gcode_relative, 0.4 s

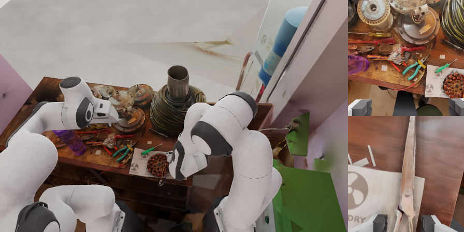R 262 -96 15, 0 0 -100, 2 -100 0, 36. L 333 300 319, 2 -1 -100, -1 -100 1, 78. Camera -167 -43 1105, 56 0 -83, -3 -100 -2

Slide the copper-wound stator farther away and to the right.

T1 G91 G1 X-4.1 Y40.6 Z43.1 A0.0 B0.0 C0.0 S36.1
